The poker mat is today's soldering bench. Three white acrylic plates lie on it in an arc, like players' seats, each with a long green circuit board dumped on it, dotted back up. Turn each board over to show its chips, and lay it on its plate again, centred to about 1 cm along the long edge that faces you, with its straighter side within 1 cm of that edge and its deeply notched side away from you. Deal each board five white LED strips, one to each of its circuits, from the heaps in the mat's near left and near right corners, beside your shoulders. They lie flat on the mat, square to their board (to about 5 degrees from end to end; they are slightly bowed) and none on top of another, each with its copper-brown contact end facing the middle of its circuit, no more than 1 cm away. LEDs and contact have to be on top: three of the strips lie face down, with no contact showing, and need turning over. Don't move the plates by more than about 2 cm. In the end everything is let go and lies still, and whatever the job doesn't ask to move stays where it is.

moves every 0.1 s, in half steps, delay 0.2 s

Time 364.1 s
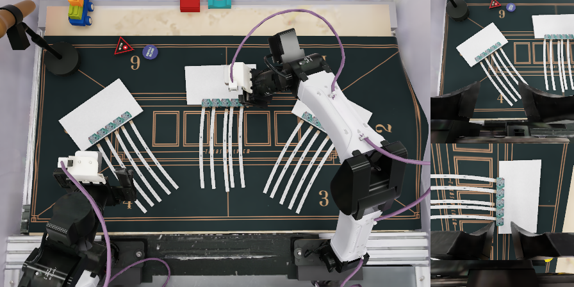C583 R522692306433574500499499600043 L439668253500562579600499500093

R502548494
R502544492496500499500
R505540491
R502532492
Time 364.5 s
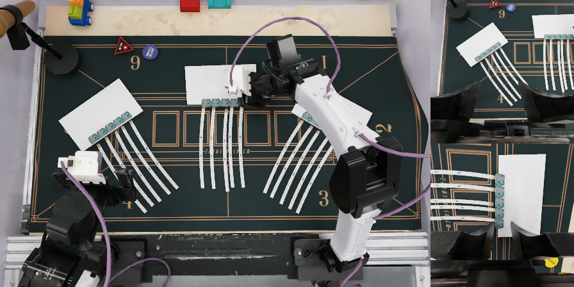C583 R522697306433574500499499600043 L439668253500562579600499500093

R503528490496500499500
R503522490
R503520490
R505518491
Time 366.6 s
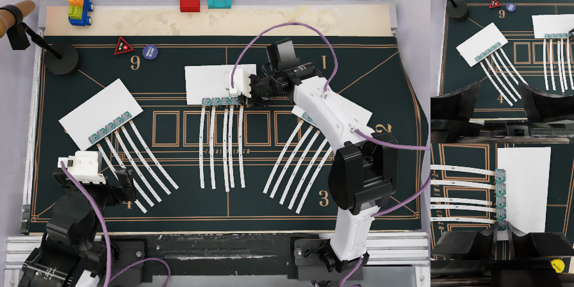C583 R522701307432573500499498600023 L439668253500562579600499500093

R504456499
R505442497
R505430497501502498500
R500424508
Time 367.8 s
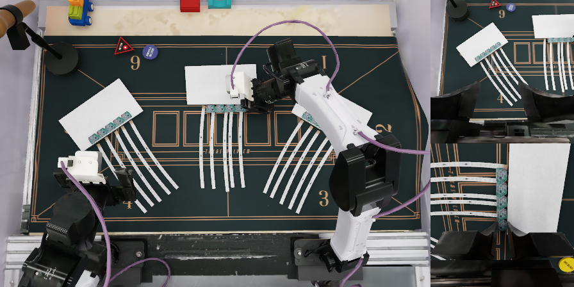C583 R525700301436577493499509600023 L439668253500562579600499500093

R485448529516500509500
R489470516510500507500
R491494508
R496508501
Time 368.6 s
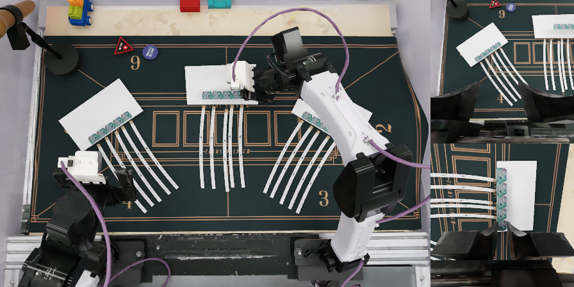C583 R523689307433574502499496600023 L439668253500562579600499500093

R502514492
R502514492
R502514492
R504512495
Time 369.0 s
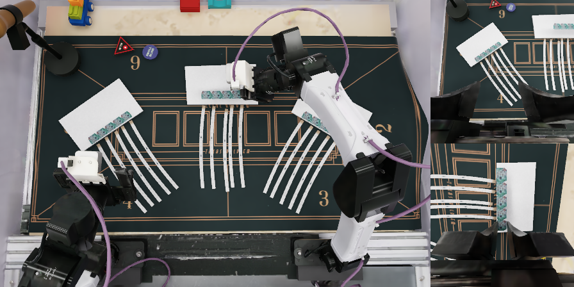C583 R522689307432573502499496600023 L439668253500562579600499500093

R503510497
R501506498
R501506498
R501506498
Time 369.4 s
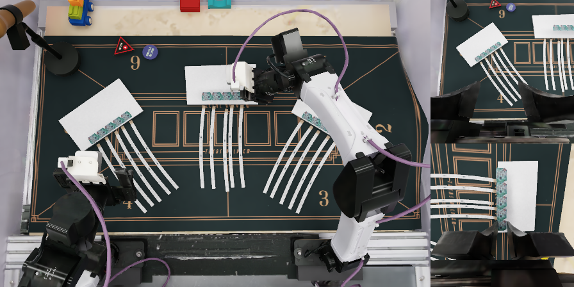C583 R523690307432574501499497600023 L439668253500562579600499500093

R501506498
R501506498
R502506501
R500506500
R500506500
R500504500
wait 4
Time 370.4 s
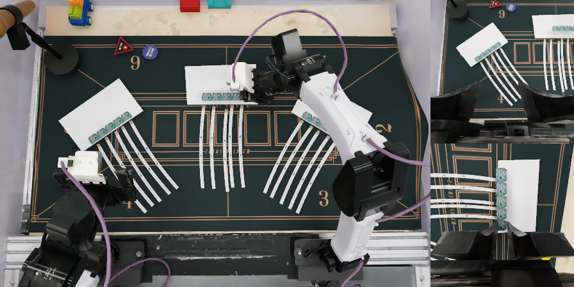C583 R523691307433574501499498600023 L439668253500562579600499500093

R494510505499502498500
R488520511499504498500
R486530513
R483530516
R482520518507500498500
R482514518507500498500
R485512516507500498500
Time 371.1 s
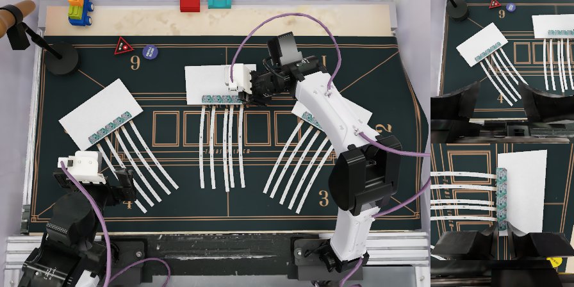C583 R522696306433574499501503600023 L439668253500562579600499500093

R487508515507500498500
R490504514507500498500
R491504510507500498500
R494508507505498497500
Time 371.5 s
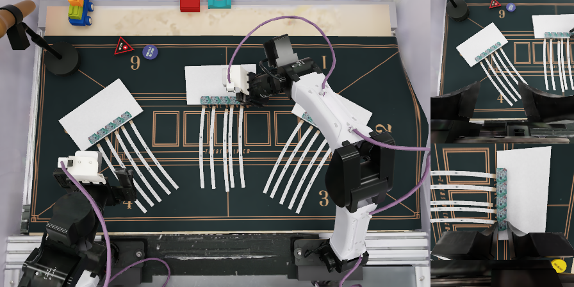C583 R521700307433574498501503600023 L439668253500562579600499500093

R494508505505498497500
R495508503
R494504505505498497500
R493502504505498497500
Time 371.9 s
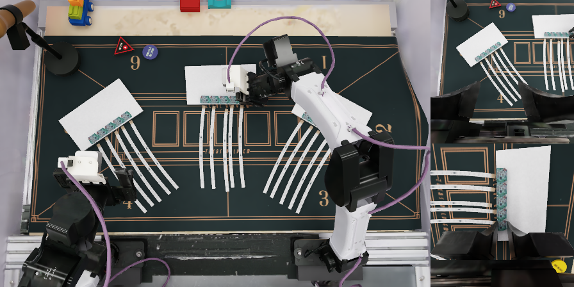C583 R521700307433574498501503600023 L439668253500562579600499500093

R493502504505498497500
R494502505505498497500
R497502503
R501502504
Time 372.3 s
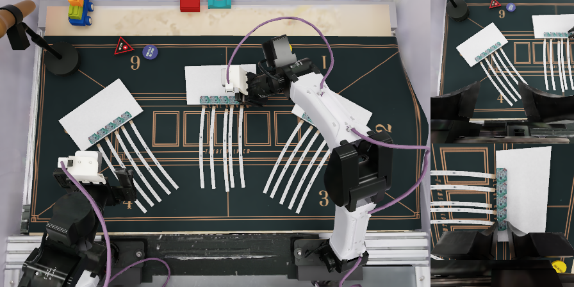C583 R520701307433575498501503600023 L439668253500562579600499500093

R503502503
hold
hold
hold
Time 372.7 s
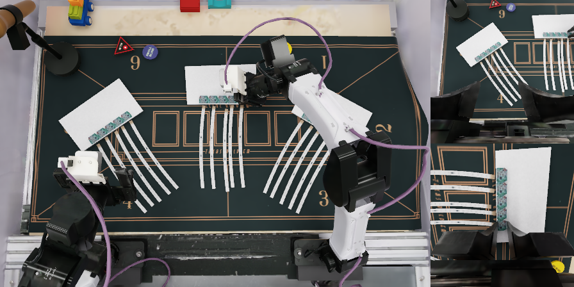C583 R520701307434575499500501600023 L439668253500562579600499500093

hold
R501500498500500500520
R501500498500500500520
R500500500500500500516
hold
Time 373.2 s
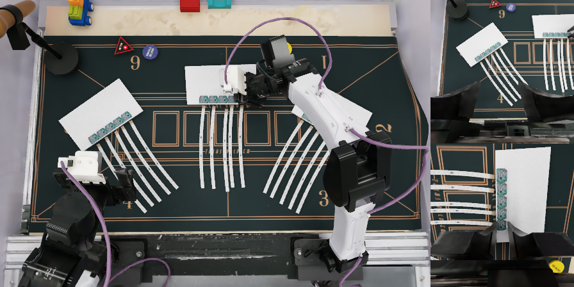C583 R520701307434575500500501600034 L439668253500562579600499500093

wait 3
R500496500
R499492502
R498480506504500501500
R497468512508500502500
R495456517510504503500
R495442524512508501500
R494438521509518496500
R491432518508526494500
R486434504503536488523
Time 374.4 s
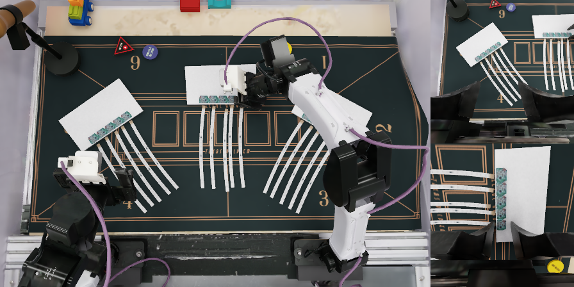C583 R520701308434576500501501600042 L439668253500562579600499500093

R481440492500544485523
R483450478497550482516
R486460475495554482500
R490464476495558482500
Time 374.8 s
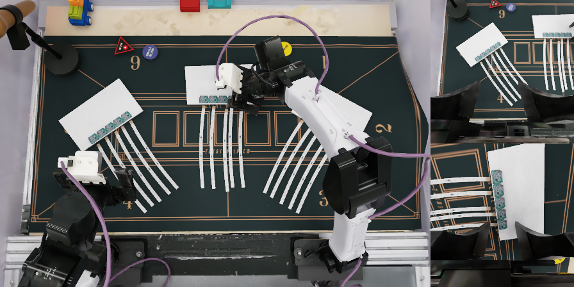C583 R519699306441581507514502599065 L439668253500562579600499500093

R493462481498560485500
R493460481501562488500
R492456483505562489500
R490452485509564492500
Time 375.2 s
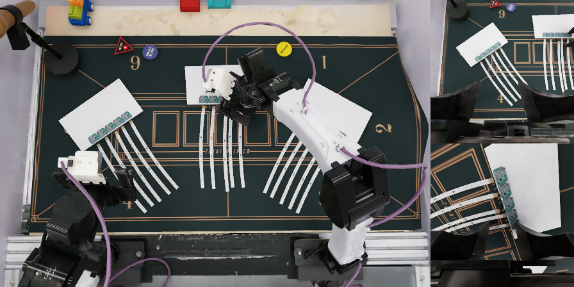C583 R517700300454588512536506593065 L439668253500562579600499500093

R487452488510564493500
R489452488514564496500
R488452490515566498500
R491450489518566501500
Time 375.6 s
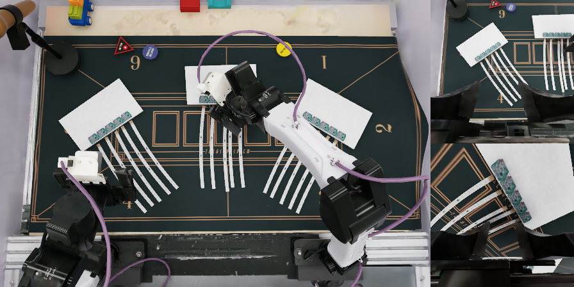C583 R516700294466592521558503581065 L439668253500562579600499500093

R490448491522566502500
R490446493526566505500
R488446497527566508500
R488446499528564510500
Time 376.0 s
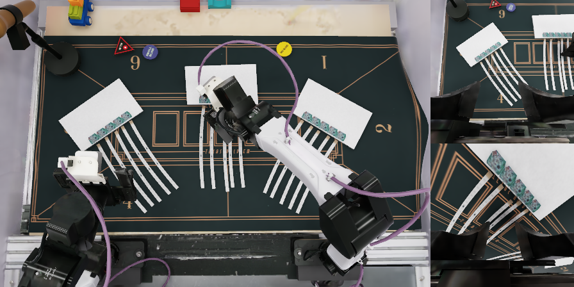C583 R515699288477593530577498564065 L439668253500562579600499500093

R489446501530564513500
R492446500533564516500
R492444500535564516500
R493440502536562519500
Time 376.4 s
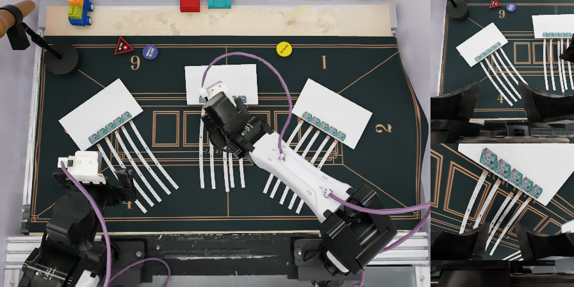C583 R513698284486591539589494546065 L439668253500562579600499500093

R492438506538560519500
R496444513532548518500
R498446514530540517500
R498450514528536517500
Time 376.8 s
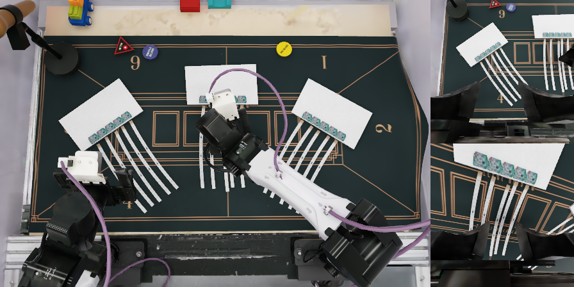C583 R512696279495586551598494521065 L439668253500562579600499500093

R500450508527534516500
R494450505523526513500
R493452502521518513500
R496456507518514509500
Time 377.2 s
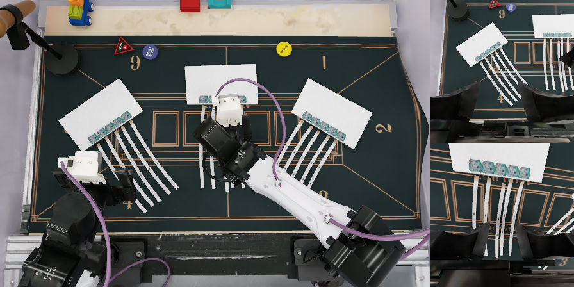C583 R512695278499582557600496508065 L439668253500562579600499500093

R501460511517512507500
R499458516517510507500
R501458517515510506500
R499460516515510506500
